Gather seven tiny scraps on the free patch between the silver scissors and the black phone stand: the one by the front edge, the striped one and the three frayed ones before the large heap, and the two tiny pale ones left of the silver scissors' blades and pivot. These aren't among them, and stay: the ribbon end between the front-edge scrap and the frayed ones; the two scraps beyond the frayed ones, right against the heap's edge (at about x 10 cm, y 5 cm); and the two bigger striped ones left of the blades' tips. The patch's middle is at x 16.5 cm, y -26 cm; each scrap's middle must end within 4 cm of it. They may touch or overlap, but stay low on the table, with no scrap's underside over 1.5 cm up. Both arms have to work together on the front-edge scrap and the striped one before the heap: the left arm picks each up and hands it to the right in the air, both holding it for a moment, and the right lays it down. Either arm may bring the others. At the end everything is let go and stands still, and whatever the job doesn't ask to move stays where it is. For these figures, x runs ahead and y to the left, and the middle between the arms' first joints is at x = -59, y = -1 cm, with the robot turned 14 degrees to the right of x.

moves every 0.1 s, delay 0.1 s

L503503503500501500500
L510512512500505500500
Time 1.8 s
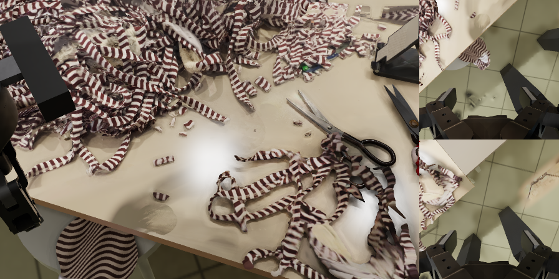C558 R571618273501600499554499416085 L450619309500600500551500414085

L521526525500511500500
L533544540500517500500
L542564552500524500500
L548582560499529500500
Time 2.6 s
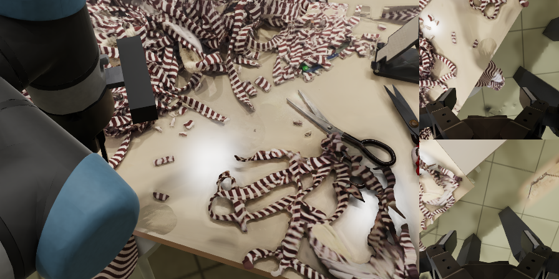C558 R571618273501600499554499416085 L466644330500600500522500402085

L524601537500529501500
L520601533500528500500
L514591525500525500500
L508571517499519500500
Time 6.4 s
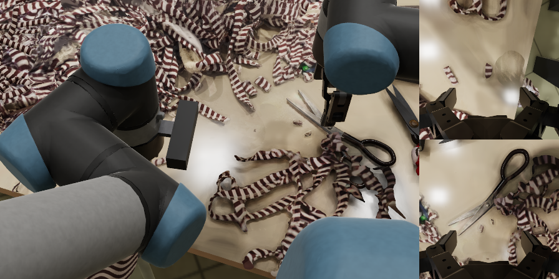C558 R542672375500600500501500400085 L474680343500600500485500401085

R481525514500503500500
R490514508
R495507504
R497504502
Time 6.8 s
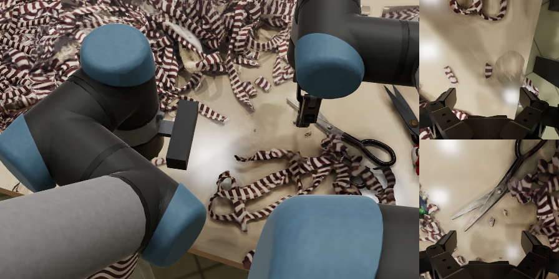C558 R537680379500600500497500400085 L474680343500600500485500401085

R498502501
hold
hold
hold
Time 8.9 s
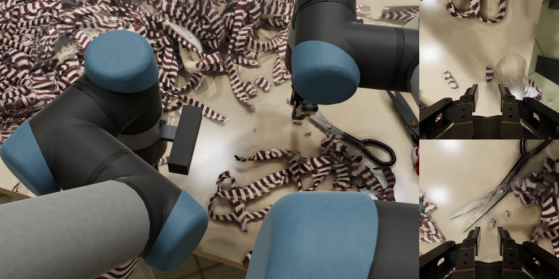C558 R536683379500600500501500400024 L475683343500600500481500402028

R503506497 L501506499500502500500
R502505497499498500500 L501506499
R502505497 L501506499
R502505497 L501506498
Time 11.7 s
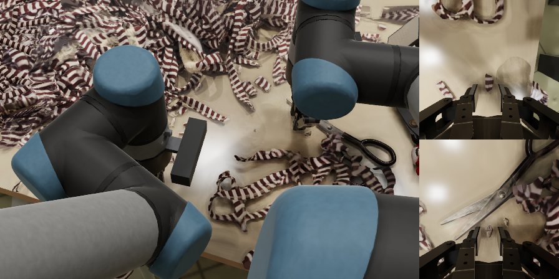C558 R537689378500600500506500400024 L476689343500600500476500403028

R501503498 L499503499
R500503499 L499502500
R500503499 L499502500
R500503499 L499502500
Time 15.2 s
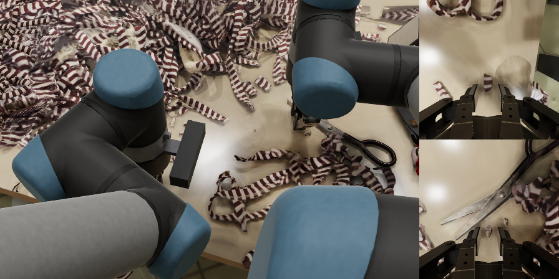C558 R537688378500600500506500400024 L476690343500600500476500403028

L501497501
L501497501
L501498501
hold
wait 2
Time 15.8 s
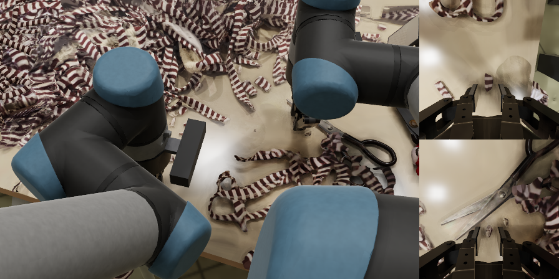C558 R537689378500600500506500400024 L476689343500600500476500403028

hold
hold
hold
L500501499
L499501498
L499501498
L499502498
L499501498
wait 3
R500500500501500500479 L500501499500500500476
R500500500501500500479 L500501499500500500476
R500500500501500500479 L500500500500500500476
hold
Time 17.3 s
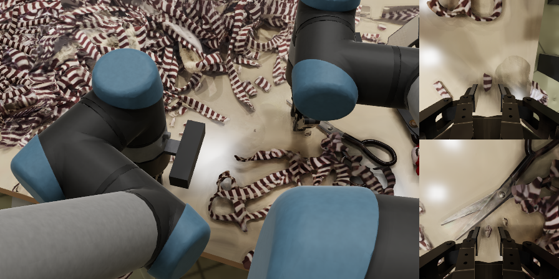C558 R537689378500600500506500400018 L476690342500600500476500403020

R500500500500500500490 L500500500500500500491
R500500500500500500494 L500500500500500500495
L500500500500500500495
hold
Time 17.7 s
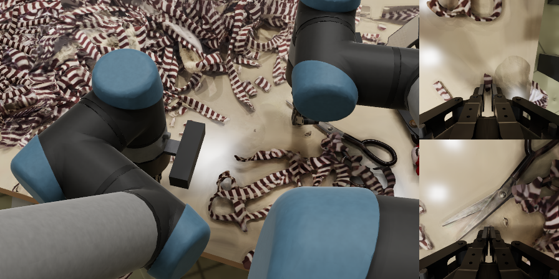C558 R537688378500600501506501400003 L476690342500600500476500403008

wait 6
R500494499 L500494500
R500488500 L500488500
R505475503 L504475505
R510463507 L508464510
R510467508 L508468510
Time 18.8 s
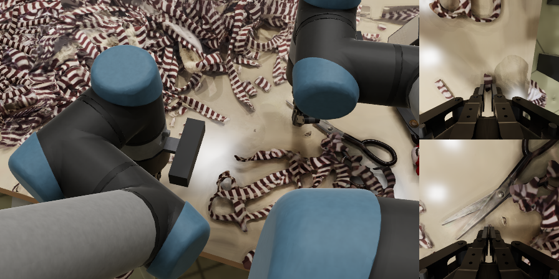C558 R537687377500600500506500400003 L476687342500600500476500403008

R508474507 L507476508
R505483505 L504485505
R503489503 L502492503
R502493503 L501496502
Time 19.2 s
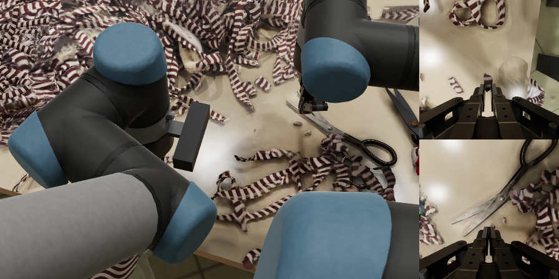C558 R539681379500600500506500400003 L477681344500600500476500403008

R501495502 L501497501
R501497502 L501498501
hold
hold
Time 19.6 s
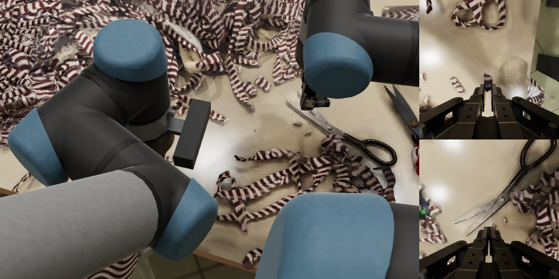C558 R540679379500600500506500400003 L478680345500600500476500403008

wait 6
R499502499
R499502499
R499502499
R499502499
hold
hold
R498501499500500501518
R497501498500500501518
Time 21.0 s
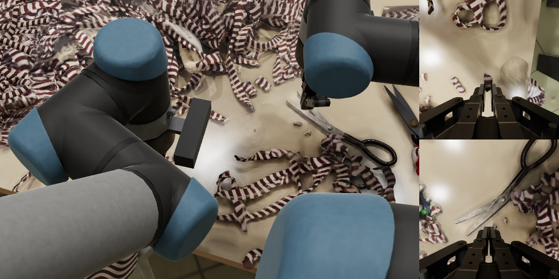C558 R540679379500600501506501400003 L478680345500600500476500403008

R496501498500500500518
R496500498500500500518
R496499498500500500508
R496499498
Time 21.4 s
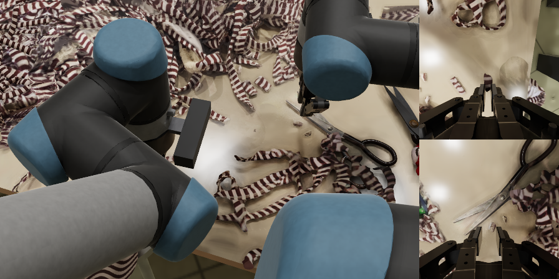C558 R539680379500600500506500400021 L478680345500600500476500403008

R497498498
R497498499
R497497499
R496497499
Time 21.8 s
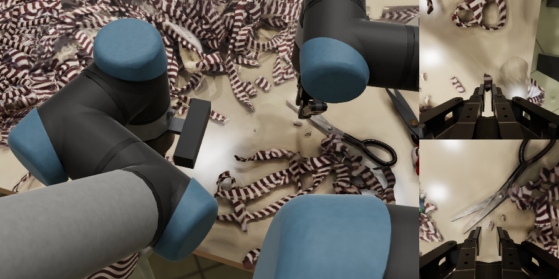C558 R538680378500600500506500400021 L478680345500600500476500403008

R496496499
R496496499
R496496499
R497496499
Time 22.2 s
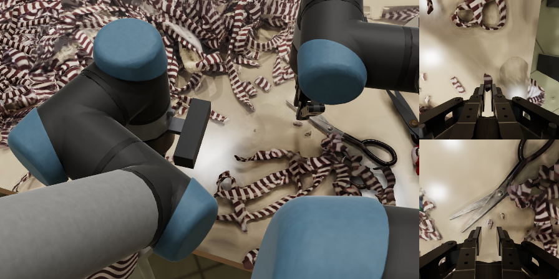C558 R537681378500600500506500400021 L478680345500600500476500403008

R498496500
R499496500
R499496500
R499496501
R500496501
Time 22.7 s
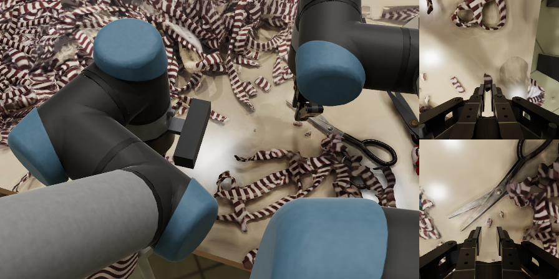C558 R537680377500600500506500400021 L478680345500600500476500403008

R500497501
R500498501
hold
hold
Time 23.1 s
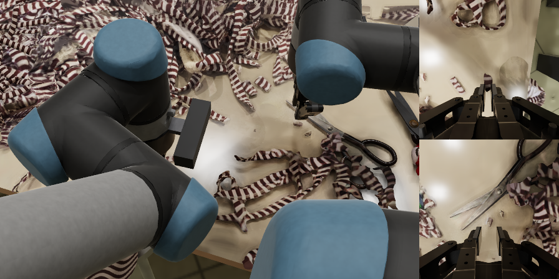C558 R537680377500600500506500400021 L478680345500600500476500403008

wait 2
R500501500
R500502500
R500503500
R500504500
R500505500
R500506499
R500507499
R500508498
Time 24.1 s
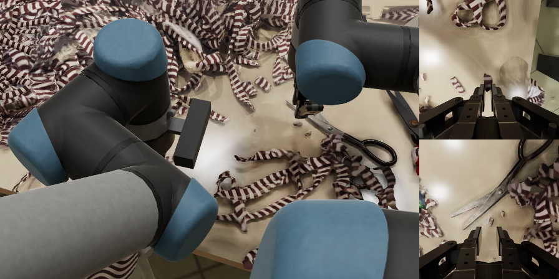C558 R537679378500600501506501400021 L478680345500600500476500403008

R500509498
R500510498
R500509498
R500509497
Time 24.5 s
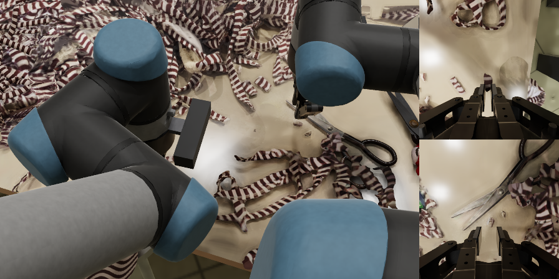C558 R537680378500600501506501400021 L478680345500600500476500403008

R500509497
R500510497
R500510497
R500510497
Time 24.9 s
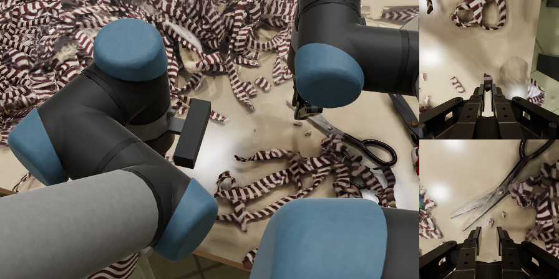C558 R537681378500600501506501400021 L478680345500600500476500403008

R500510497
R500510497
R500510497
R500510497
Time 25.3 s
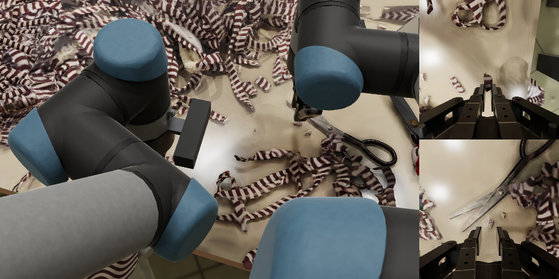C558 R537682378500600501506501400021 L478680345500600500476500403008

R500511497
R500510497
R500510497
R500509498
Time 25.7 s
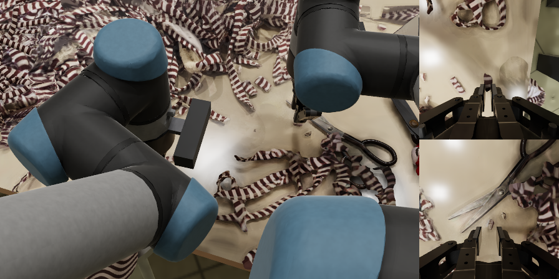C558 R537683378500600501506501400021 L478680345500600500476500403008

R500510498
R500510497
R500510497
R500510497
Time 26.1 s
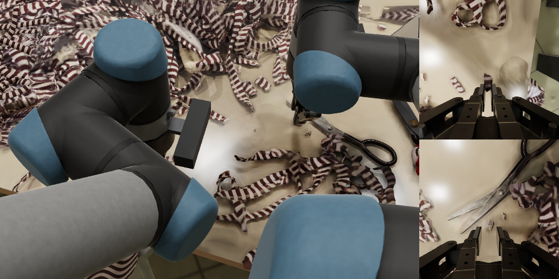C558 R537684378500600501506501400021 L478680345500600500476500403008

R500510497
R500510497
R500510497
R500510497
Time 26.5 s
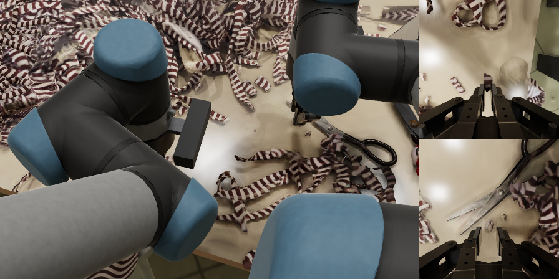C558 R537685378500600501506501400021 L478680345500600500476500403008

R500509497
R500509497
R500509498
R500510498
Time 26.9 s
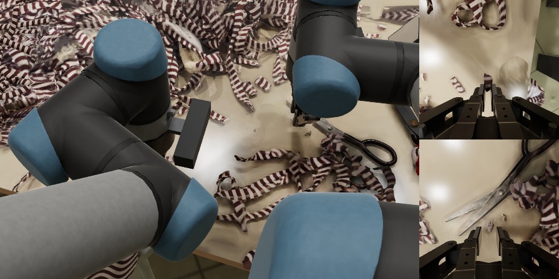C558 R537685378500600501506501400021 L478680345500600500476500403008

R500510498
R500510498
R500510497
R500510497
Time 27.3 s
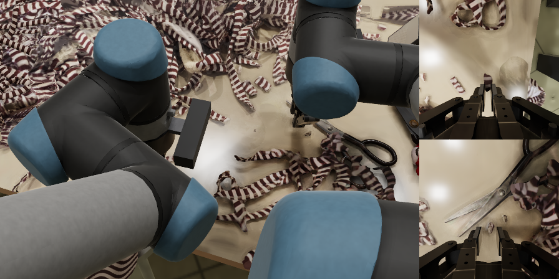C558 R537686378500600501506501400021 L478680345500600500476500403008

R499509497
R500509497
R500509497
R500508497
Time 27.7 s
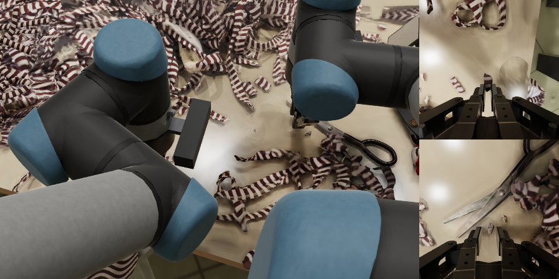C558 R537687378500600501506501400021 L478680345500600500476500403008

R500508497
R500508497
R500507498
R500507498
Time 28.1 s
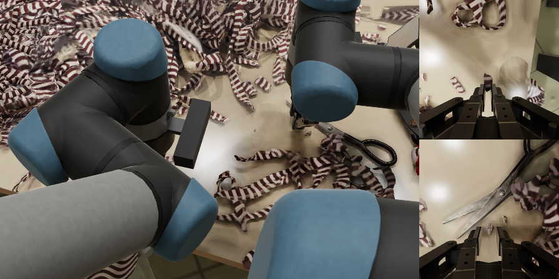C558 R537688377500600501506501400021 L478680345500600500476500403008

R500505498
R500504499
hold
hold
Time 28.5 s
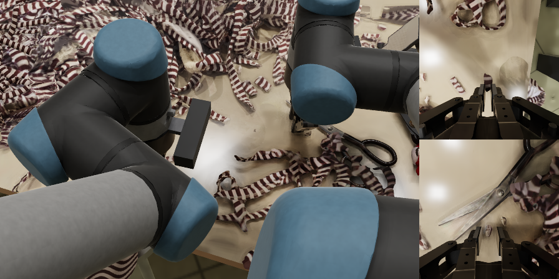C558 R537690377500600500506500400021 L478680345500600500476500403008

hold
R500500500
hold
R500499500
R500498499
R500497499
R500496498
R500495499
R501495499
R501494500
R501494500
R501494500
R501494500
R501494501
R501494501
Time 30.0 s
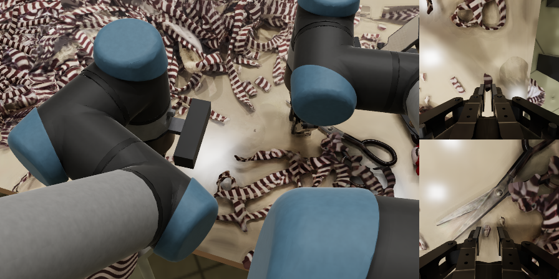C558 R536690376500600500506500400021 L478680345500600500476500403008

R501495501
R501496501
R501497501
R501499501
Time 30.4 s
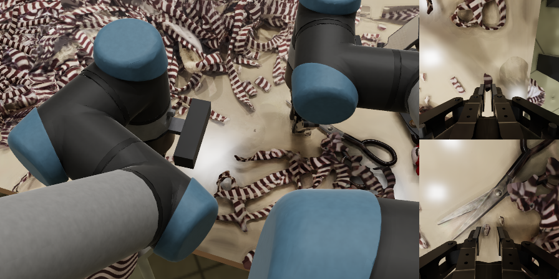C558 R537688376500600500506500400021 L478680345500600500476500403008

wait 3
R499501502
R499502502
R498503502
R498504502
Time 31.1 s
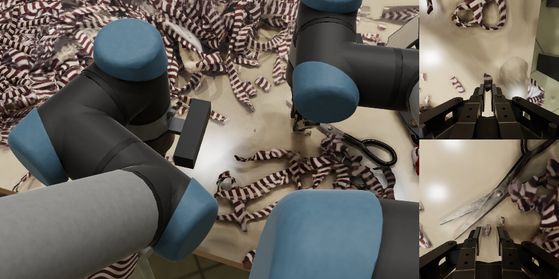C558 R537688377500600501506501400021 L478680345500600500476500403008

R498505502
R498505501
R498506500
R498506500
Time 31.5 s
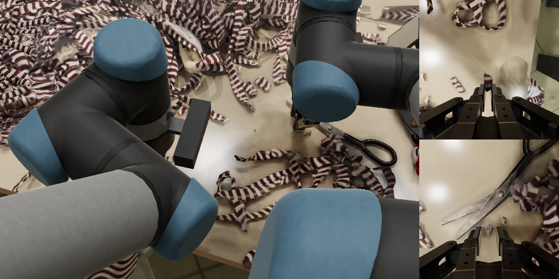C558 R537688377500600501506501400021 L478680345500600500476500403008

R498506500
R498505499
R498505499
R498504499
R498503499
R498502499
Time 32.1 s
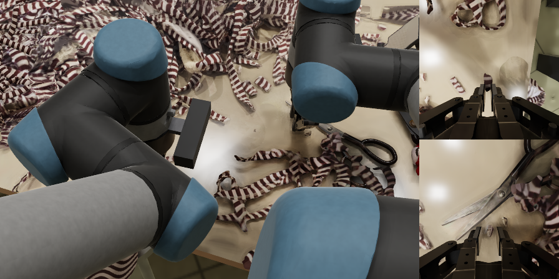C558 R537689377500600501506501400021 L478680345500600500476500403008

hold
hold
hold
hold
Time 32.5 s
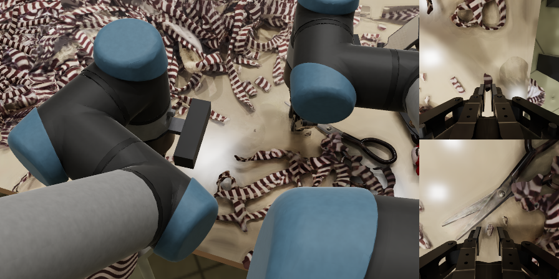C558 R536689377500600501505501400021 L478680345500600500476500403008

hold
hold
R500500498
R500500497
R499501497
R500500497
R500500497
R500500497
R500500498
R500500498
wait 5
R500498498
R500497498
R499497498
R499497499
R499497499499500500494
R499497499499500500494
R500497500500500500494
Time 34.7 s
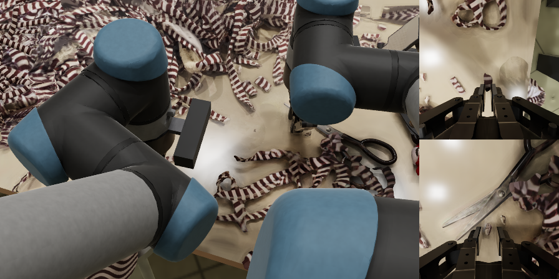C558 R536689377500600500506500400021 L478680345500600500476500403008

R500497500
R500498500
R500498500
R500498500
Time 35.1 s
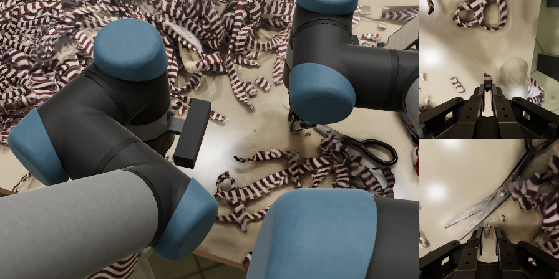C558 R536689376500600500506500400015 L478680345500600500476500403008

R500498500
R500498501
R500498501
R500498501
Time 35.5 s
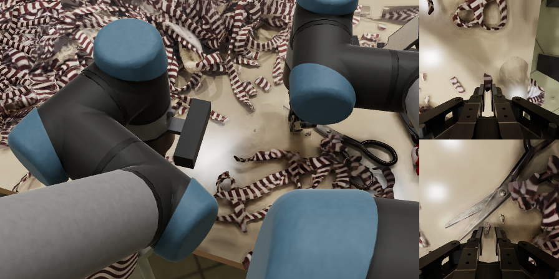C558 R536689376500600500506500400015 L478680345500600500476500403008

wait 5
R501493501
R501486501
R500487501500500500485
R499489501500500500485
R498493502500500500485
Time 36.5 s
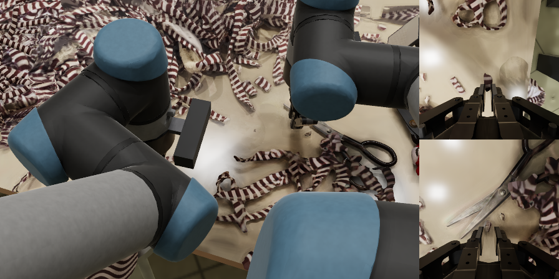C558 R536687377500600500506500400015 L478680345500600500476500403008

R498496502
R499498502499500500494
hold
hold
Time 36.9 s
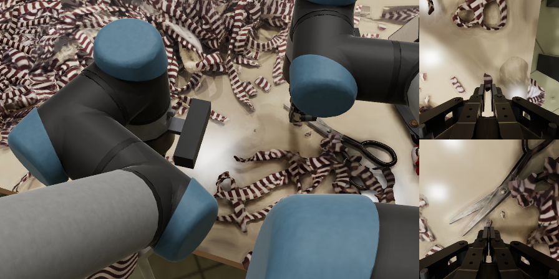C558 R535685377500600500506500400001 L478680345500600500476500403008

hold
hold
R500502499
R500502499
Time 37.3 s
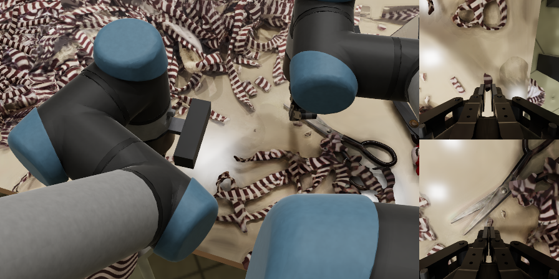C558 R535685377500600500506500400001 L478680345500600500476500403008

R500502499
hold
R500502500
R500502500
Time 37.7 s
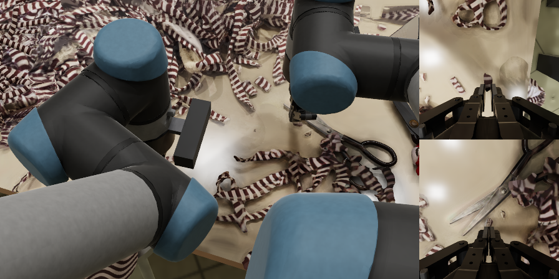C558 R535685377500600499506499400001 L478680345500600500476500403008

R500503500
R500503500
R500504500
R500504500
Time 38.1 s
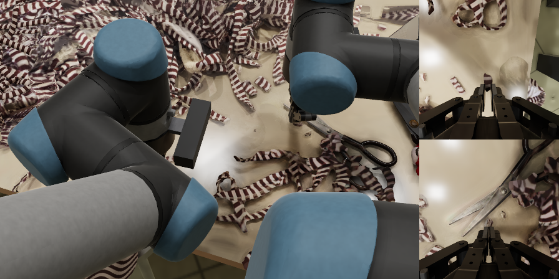C558 R535686377500600499506499400001 L478680345500600500476500403008

R500505500
R500505499
R500505499
R500505499
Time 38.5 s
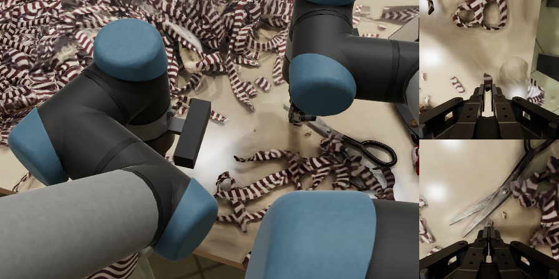C558 R535686377500600500506500400001 L478680345500600500476500403008

R500504499
R500504499
R500504499
R500504499
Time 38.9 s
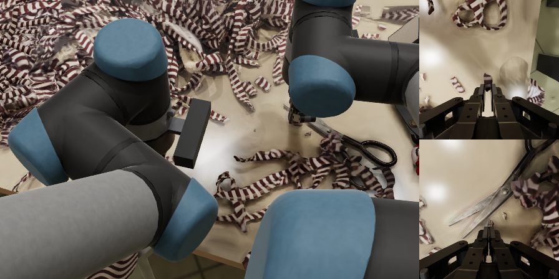C558 R535687377500600500506500400001 L478680345500600500476500403008

R500503498
R499502498
R499502498
hold
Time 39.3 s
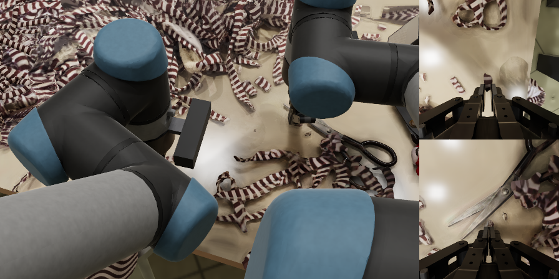C558 R535688377500600500506500400001 L478680345500600500476500403008

hold
hold
hold
hold
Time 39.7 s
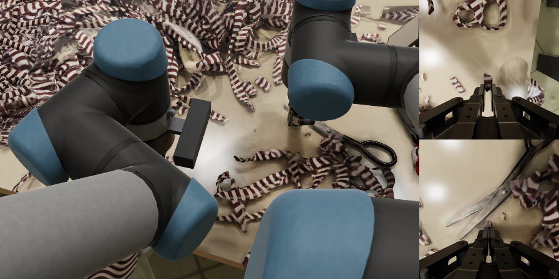C558 R535688377500600500506500400001 L478680345500600500476500403008

hold
R500498501
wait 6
R501499501
R501500501
R501501500
R500502500
R500503500
R500504500
R500505500
R500505499
R498506499
R496507499
R495508498
R494509498
R494509498
R494509498
